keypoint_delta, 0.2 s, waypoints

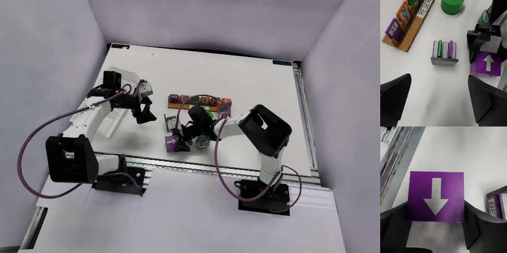R -55 861 367, -87 47 -18, -21 0 98, 62. L -144 733 467, 83 51 24, 31 -6 -95, 83. Camera 891, 2 88 47, 100 -2 0

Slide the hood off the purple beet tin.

R497508504490501544508500463 L500500500501500496499500504
